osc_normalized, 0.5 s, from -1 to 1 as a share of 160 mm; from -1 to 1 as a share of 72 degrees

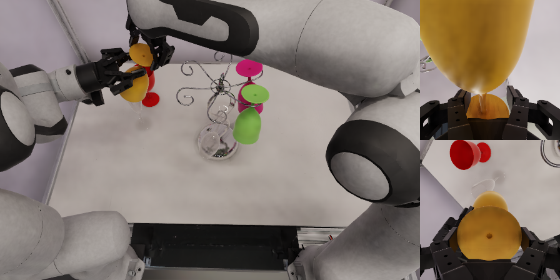R 462 199 408, 3 41 -91, -65 -69 -33, 72. L 469 224 371, 33 -94 8, 92 34 20, 47. Camera -98 9 947, 50 2 -87, 3 -100 -1

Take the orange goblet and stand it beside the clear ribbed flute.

[-0.002, 0.000, 0.002, 0.000, 0.000, 0.000, 0.23, 0.003, -0.019, 0.005, 0.000, 0.001, -0.003, -0.09]
